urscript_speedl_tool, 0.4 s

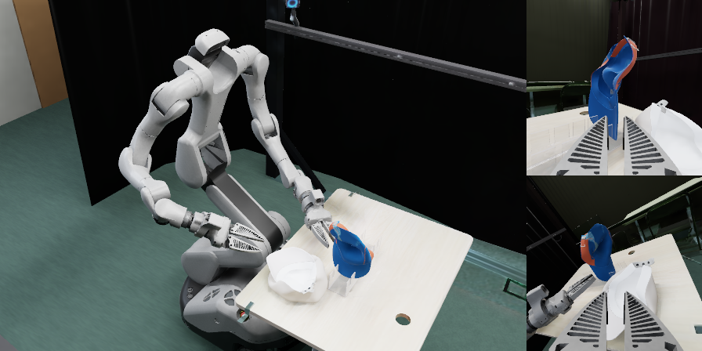R -15 1150 1268, 92 37 -7, -25 47 -85, 28. L 244 1218 1352, 25 4 -97, -97 -3 -26, 25. Base. Camera 1321, 0 56 83, 100 0 0

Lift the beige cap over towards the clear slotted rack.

speedl(in_tool([-0.042, -0.017, 0.013, 0.06, 0.02, 0.40]), a=5) # right
rq_move(197) # right
speedl(in_tool([0.030, 0.004, -0.104, 0.02, -0.02, -0.18]), a=5) # left
rq_move(195) # left
set_base([0.000, 0.000, 0.000])
